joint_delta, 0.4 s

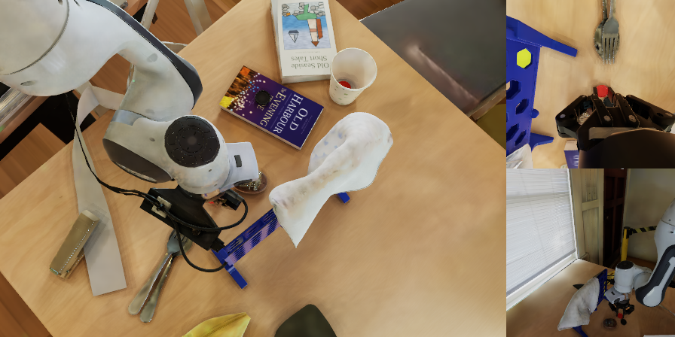R joints -4 33 8 -132 -17 164 -80, 502 48 14, 0 -1 -100, -99 -15 0, 30. Camera 687 -45 941, -16 20 -97, 77 64 0

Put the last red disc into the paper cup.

R489500509502501493492470
